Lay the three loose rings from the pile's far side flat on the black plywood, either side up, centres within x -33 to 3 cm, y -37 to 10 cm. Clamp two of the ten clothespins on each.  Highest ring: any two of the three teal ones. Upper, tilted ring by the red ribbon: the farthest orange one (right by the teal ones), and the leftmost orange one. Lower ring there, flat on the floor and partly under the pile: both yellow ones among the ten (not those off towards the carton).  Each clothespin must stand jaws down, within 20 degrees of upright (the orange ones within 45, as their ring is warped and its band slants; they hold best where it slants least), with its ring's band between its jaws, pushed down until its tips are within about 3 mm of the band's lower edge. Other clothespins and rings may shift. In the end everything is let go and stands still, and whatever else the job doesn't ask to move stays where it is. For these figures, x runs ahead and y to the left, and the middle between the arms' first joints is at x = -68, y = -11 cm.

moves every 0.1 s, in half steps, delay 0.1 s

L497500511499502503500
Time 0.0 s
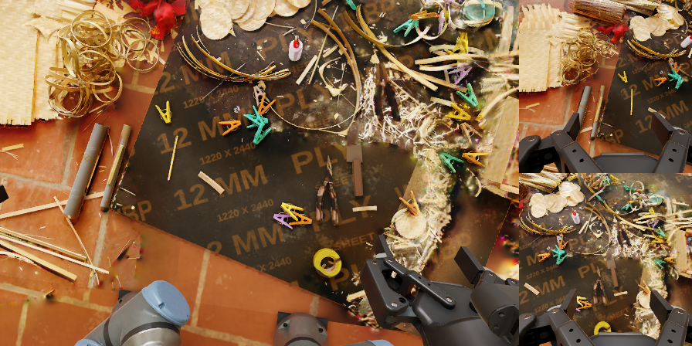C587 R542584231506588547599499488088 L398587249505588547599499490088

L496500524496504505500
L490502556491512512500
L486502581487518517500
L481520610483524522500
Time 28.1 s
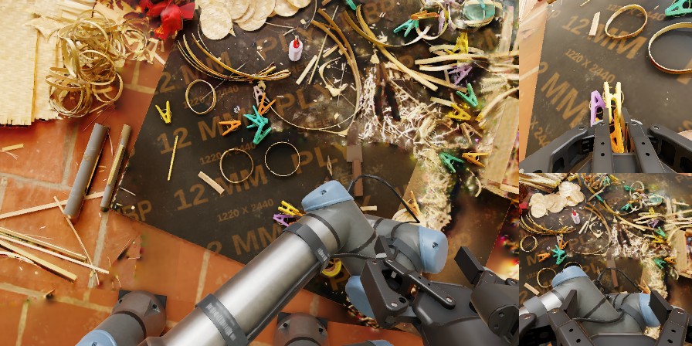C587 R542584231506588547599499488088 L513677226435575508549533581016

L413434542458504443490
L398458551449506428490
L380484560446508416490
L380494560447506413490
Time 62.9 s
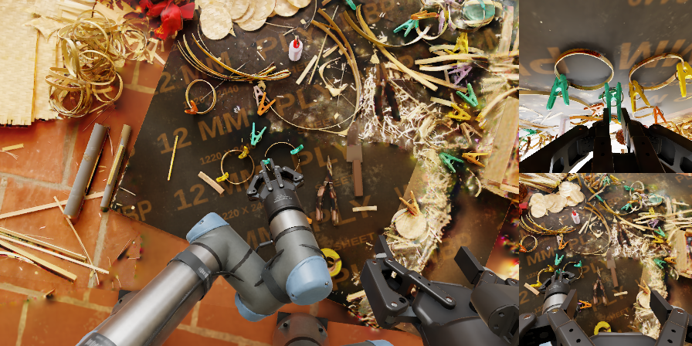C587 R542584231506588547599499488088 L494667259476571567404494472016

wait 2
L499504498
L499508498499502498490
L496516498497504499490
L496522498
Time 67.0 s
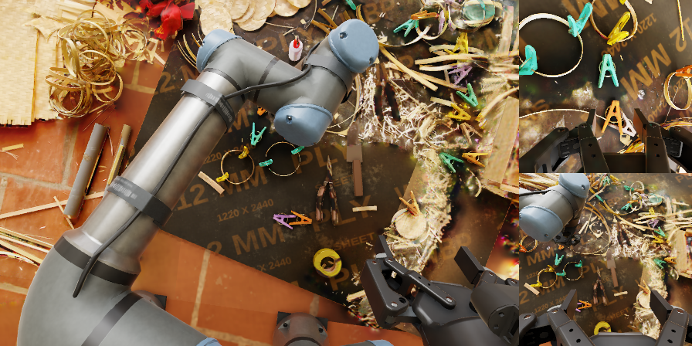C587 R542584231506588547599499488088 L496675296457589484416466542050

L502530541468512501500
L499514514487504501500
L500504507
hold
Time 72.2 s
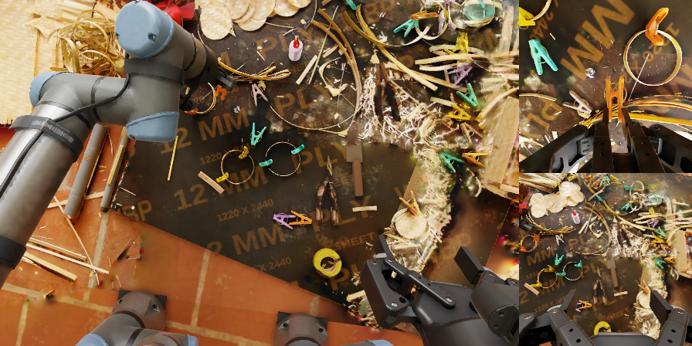C587 R542584231506588547599499488088 L463669312531594517420516558017

L383494532551512422490
L396496529547508431490
L407500524542506439490
L437500515526504458490
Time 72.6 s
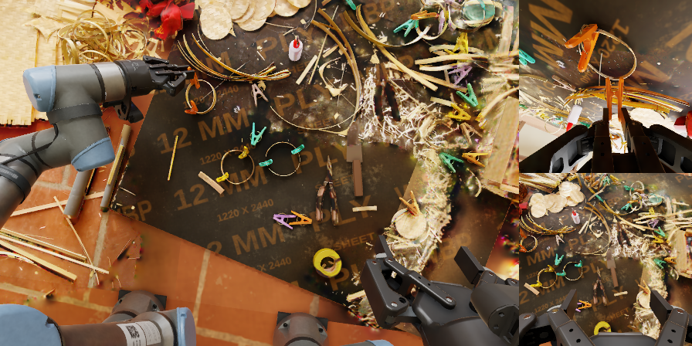C587 R542584231506588547599499488088 L444667317569562538435530570017

L455502511518502472490
L483502503507502489490
L492504502504500495490
hold
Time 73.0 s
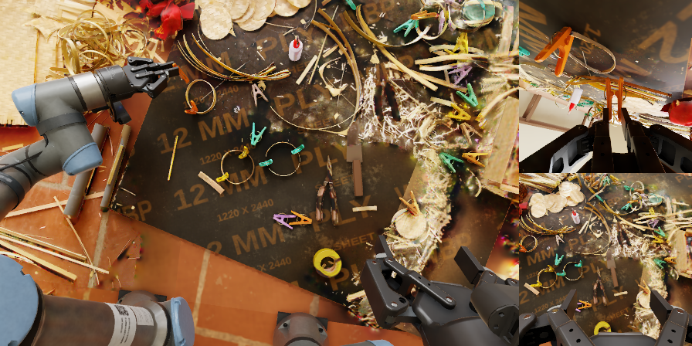C587 R542584231506588547599499488088 L438667318576550541439532573017

hold
hold
hold
L502506499
L502510499
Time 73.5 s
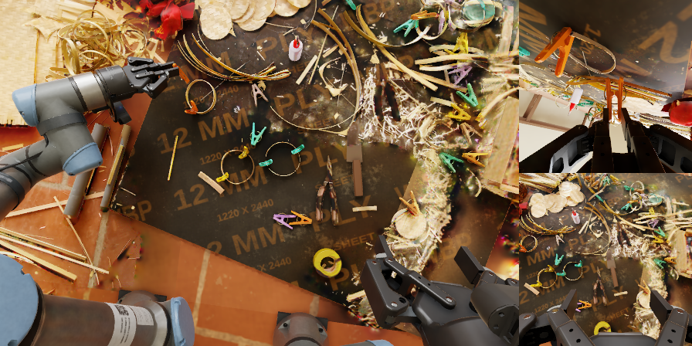C587 R542584231506588547599499488088 L438668318576550541439532573017

L503516498
L502522496
L504522495
L504520495
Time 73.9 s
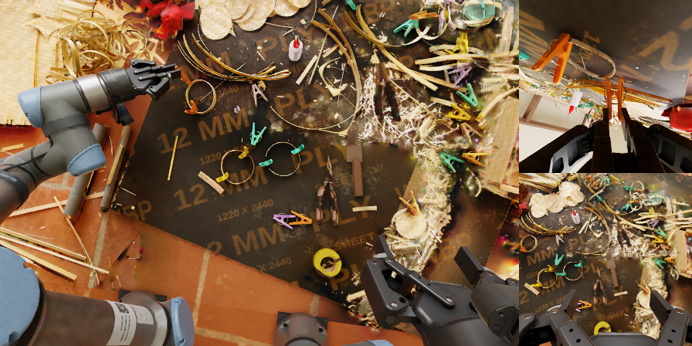C587 R542584231506588547599499488088 L438671318576550541439532573017

L503514498
L503512498
L502506499501500502514
L502506499501500502508
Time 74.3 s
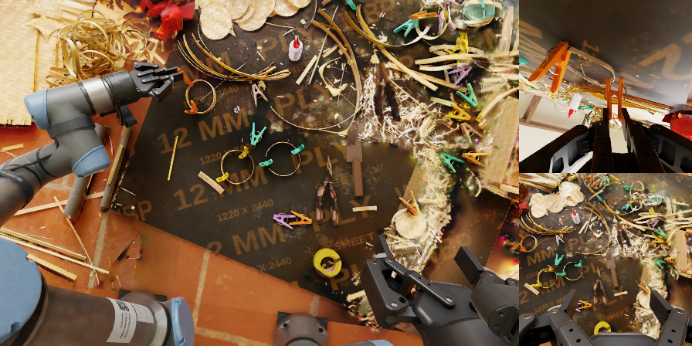C587 R542584231506588547599499488088 L439673317576550541439532573017

L502504499500500500508
L502506499
L501506497500500500504
L501508497500500500506
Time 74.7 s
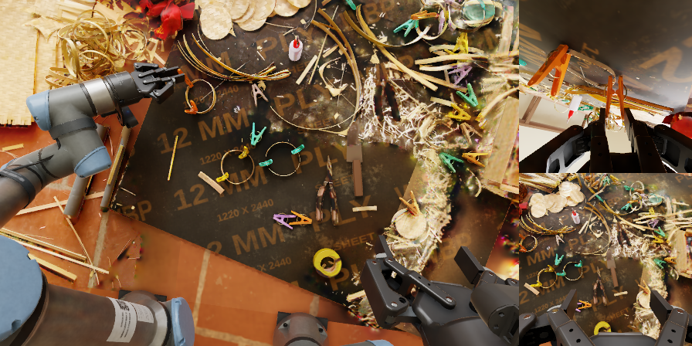C587 R542584231506588547599499488088 L439674317576550542439531573025

L501506497500500500506
L502506499
L502504499500500500519
L500504500500500500519
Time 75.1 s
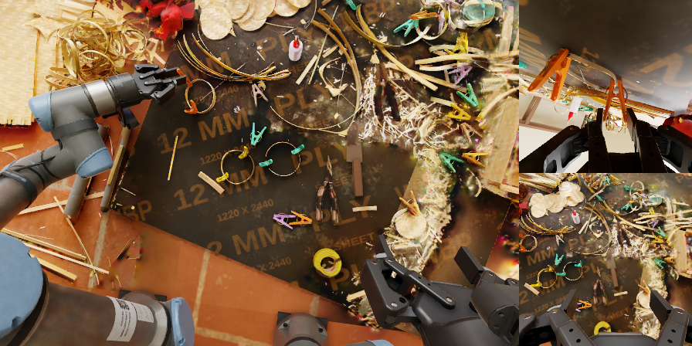C587 R542584231506588547599499488088 L439675317576550542439531573032

L500502500500500500518
L500500500500500500505
hold
hold
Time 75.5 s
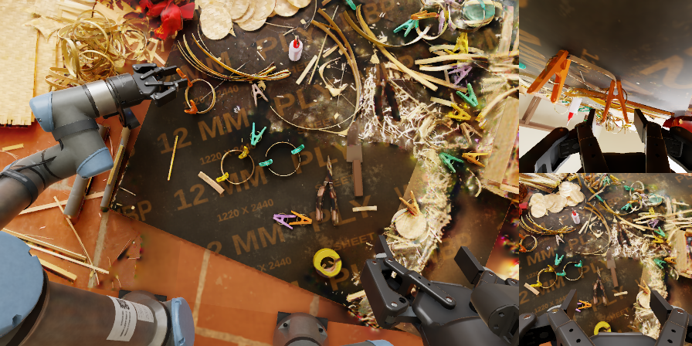C587 R542584231506588547599499488088 L439675317576550541439531573050

L496490500
L491480501
L480456498
L472438493
L465416484
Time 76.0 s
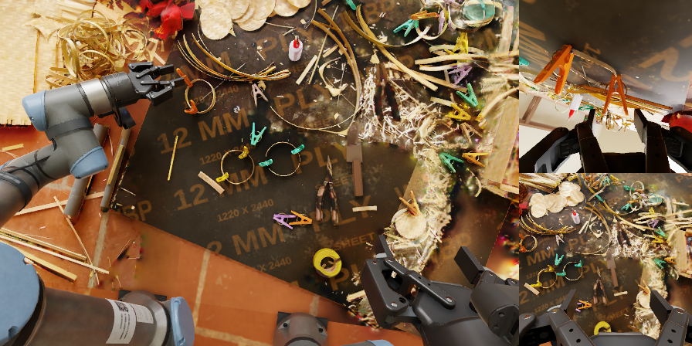C587 R542584231506588547599499488088 L436669316576551541439532573050

L461408475
L466422476
L474440481
L488472491
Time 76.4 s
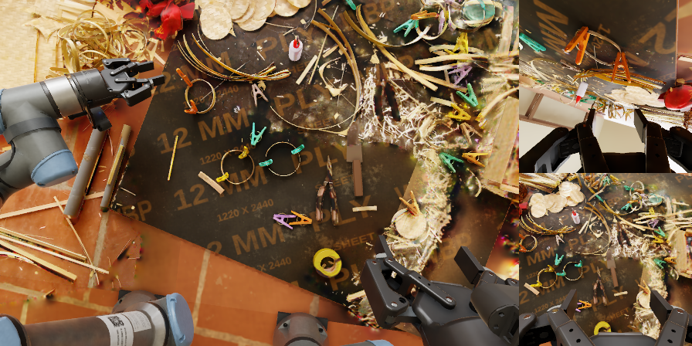C587 R542584231506588547599499488088 L431657312576551541439532573050

L495486496
hold
hold
L504500510501502509500
L508500521503506517500
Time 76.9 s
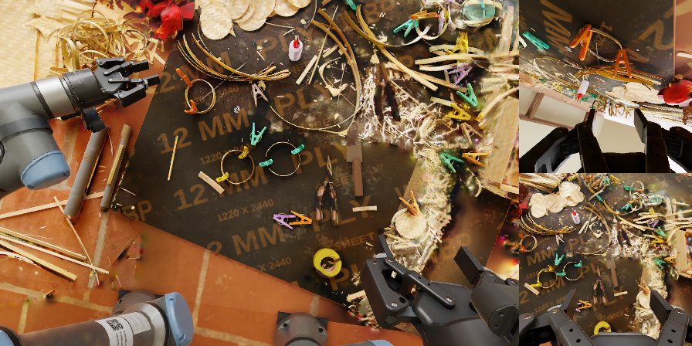C587 R542584231506588547599499488088 L430654312575551541439531573050

L520500549506514541500
L528502569508522559500
L539504594506534578460
L542508603503540585460
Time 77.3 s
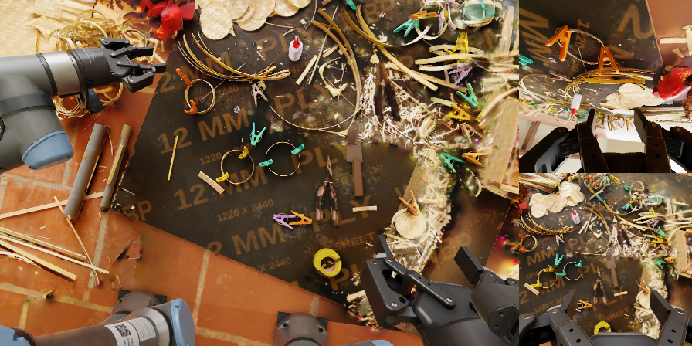C587 R542584231506588547599499488088 L434655323559572535442508581049

L546522610499548587460
L545538608494550586477
L544564609487556583493
L544580609482556581500
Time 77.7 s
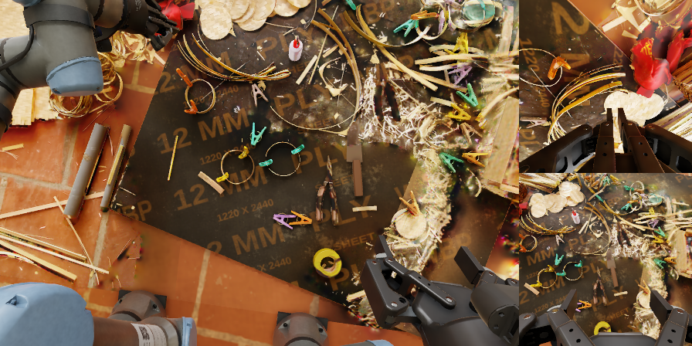C587 R542584231506588547599499488088 L442660343521596520473486595009

L542586599477552570500
L538578589475546562500
L525556560480532543500
L516538542485522528500
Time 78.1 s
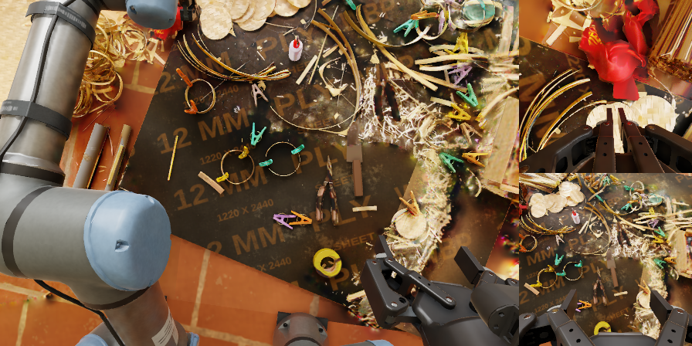C587 R542584231506588547599499488088 L449675360484599504507497600009

L507518515493510511500
L505506509498504504500
hold
L501494502
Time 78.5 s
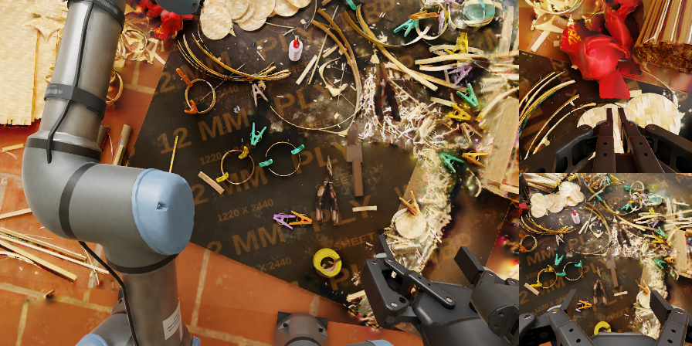C587 R542584231506588547599499488088 L450678362479598502511500599009

L498494501
L498496501
L500496500
hold
hold
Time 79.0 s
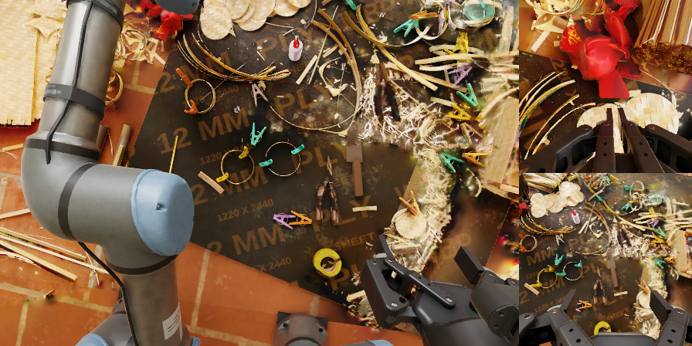C587 R542584231506588547599499488088 L450677362480598502511500599009

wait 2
L500508500
L500514500
L498526501
L498538501
L492538502
L489530505
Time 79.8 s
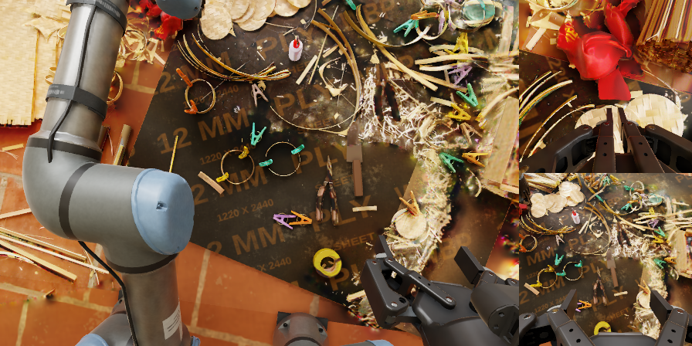C587 R542584231506588547599499488088 L450682362480598502511500599009

L481518507
L479514508
L477510509
L478508511
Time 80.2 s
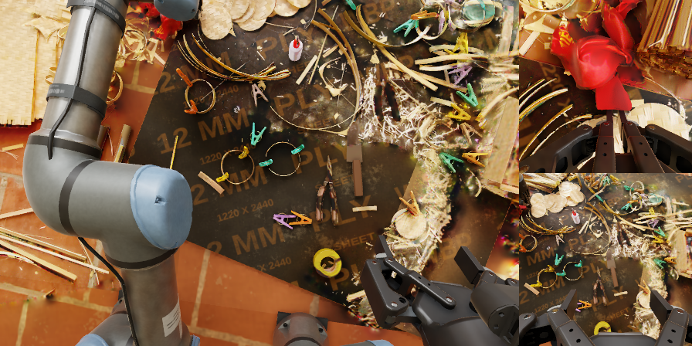C587 R542584231506588547599499488088 L446684363480598502511500599009

L481508512
L481508512
L485508509
L488508507
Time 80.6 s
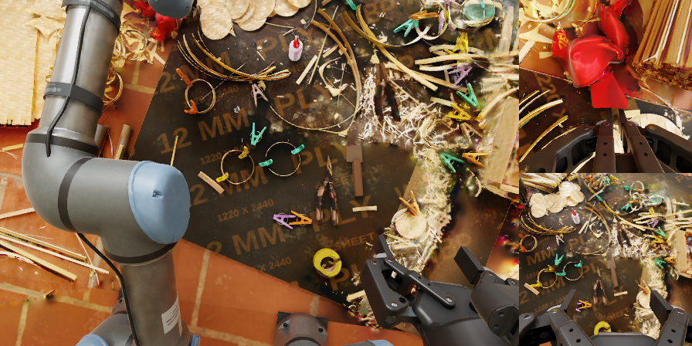C587 R542584231506588547599499488088 L443684365480598502511500599009

L495506503
L498506501
L500504500
L500504500
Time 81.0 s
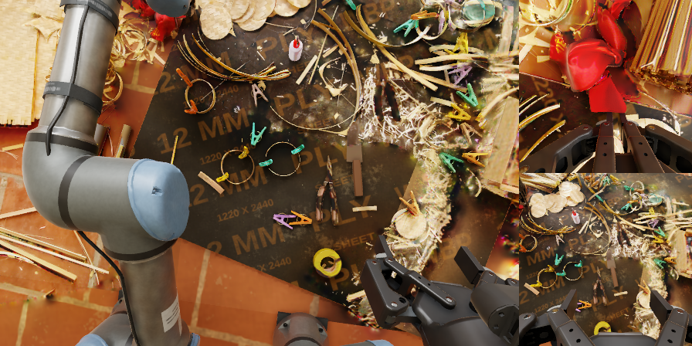C587 R542584231506588547599499488088 L442684366480598502511500599009

L499504498
L498504501
hold
hold
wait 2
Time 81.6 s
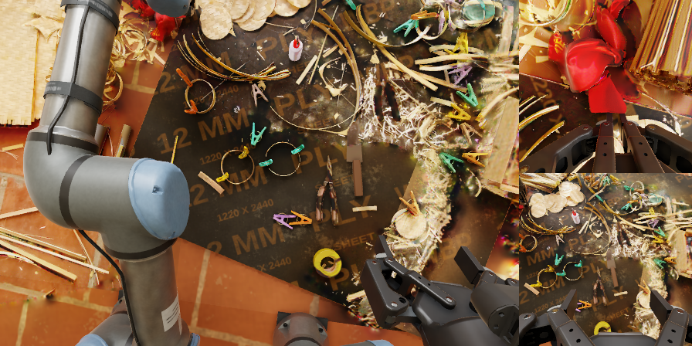C587 R542584231506588547599499488088 L442685366480598502511500599009

L507494496
L513488494
L525460487
L532434483
L535400469500500500521
L534388460500500500521
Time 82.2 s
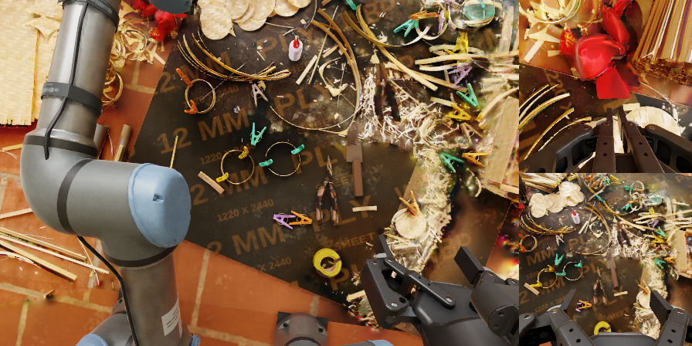C587 R542584231506588547599499488088 L447676362479598501511501599009

L529396459500500500540
L523418465503500501527
L512454481503500501520
L505478492500500500509
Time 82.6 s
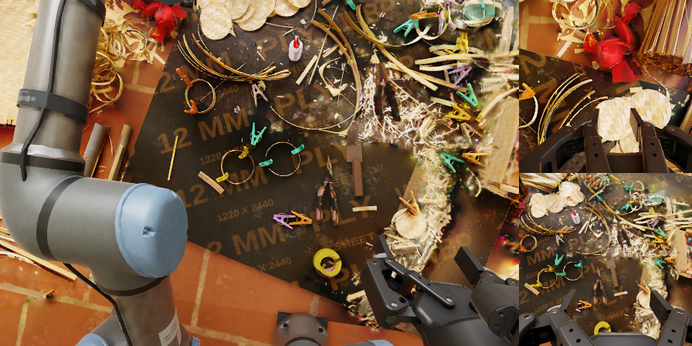C587 R542584231506588547599499488088 L451661356479598502511500599050

L501494502
hold
hold
hold
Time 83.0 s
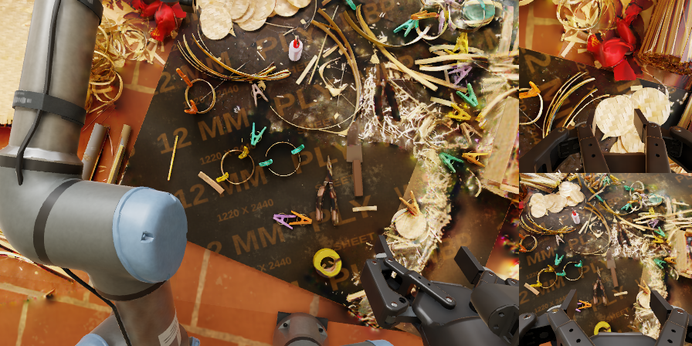C587 R542584231506588547599499488088 L451660356479598501511501599050

hold
hold
hold
hold
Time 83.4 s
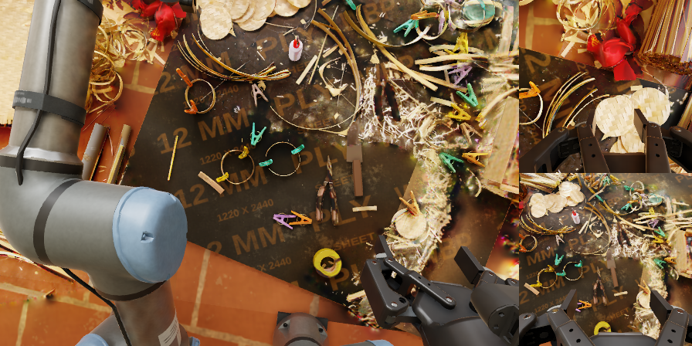C587 R542584231506588547599499488088 L451660356479598501511501599050

hold
hold
hold
hold
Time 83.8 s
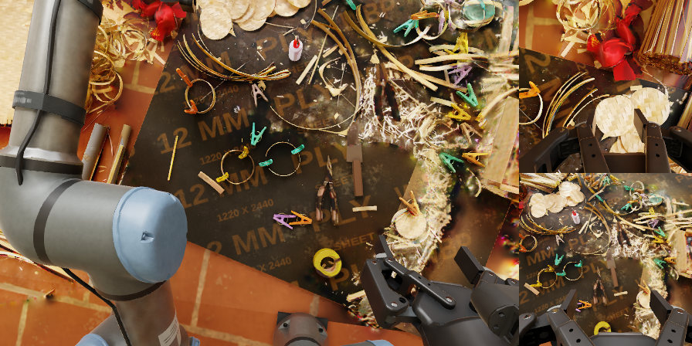C587 R542584231506588547599499488088 L451660356479598502511501599050

hold
hold
hold
hold
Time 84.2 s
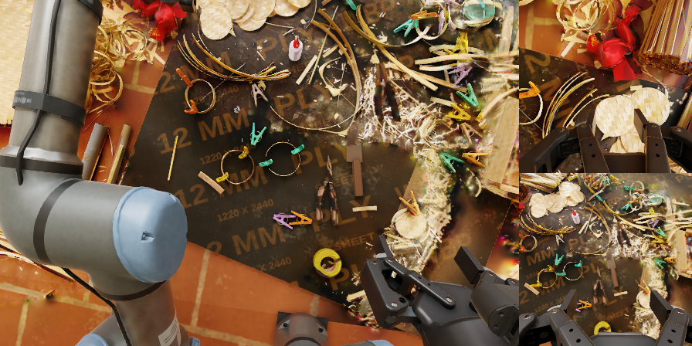C587 R542584231506588547599499488088 L451660356479598502511501599050

done
